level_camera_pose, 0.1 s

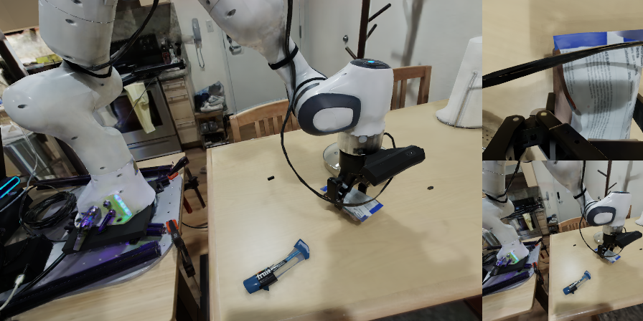R 214 462 459, -1 100 2, -90 0 -43, 75. Camera 494, -9 54 84, 99 16 0
R554616365499600502410500457075

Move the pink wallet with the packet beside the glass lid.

R543613373500600500409500458034
